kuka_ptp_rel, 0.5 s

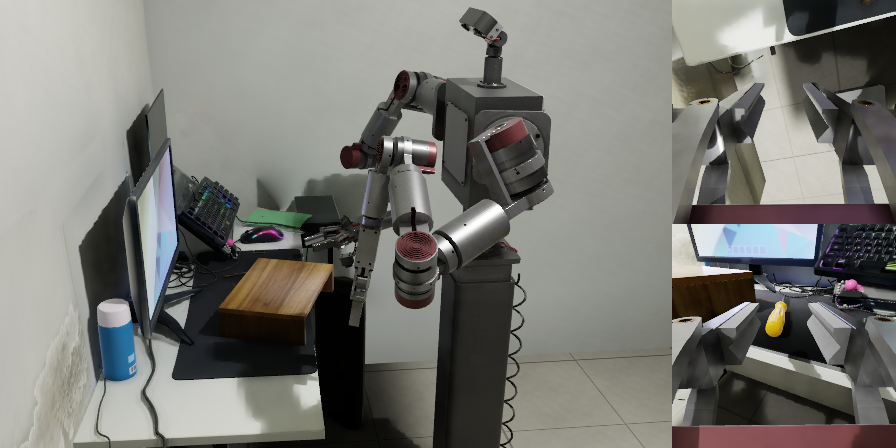R joints -75 63 -13 -85 105 -86 -53, 372 -232 59, 92 37 -13, 37 -93 1, 42. L joints 27 50 -42 -126 -76 119 -76, 328 389 144, 16 5 -99, -23 -97 -8, 34. Camera 520 1773 856, -10 -93 -34, -99 11 0

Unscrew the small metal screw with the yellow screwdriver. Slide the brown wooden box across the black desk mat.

R: PTP_REL {A1 -0.57, A2 4.53, A3 2.13, A4 7.12, A5 -0.26, A6 0.09, A7 2.22}
R: GRIP(41.5)
L: PTP_REL {A1 -0.97, A2 4.67, A3 4.85, A4 -2.05, A5 4.33, A6 0.36, A7 -1.53}
L: GRIP(34.5)
